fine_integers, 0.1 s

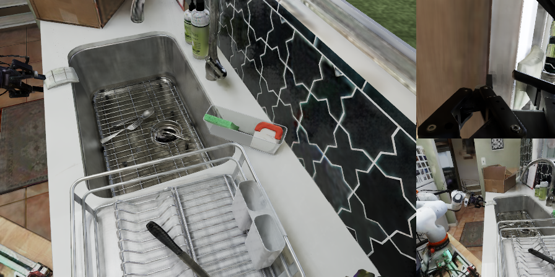R 538 112 241, 62 -63 -47, 33 -33 88, 48. Camera 11 -739 920, 59 26 -76, 40 -92 0
53832,11210,24133,19325,8031,4740,4754

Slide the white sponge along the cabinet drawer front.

53623,11445,24054,19389,8031,4727,4747
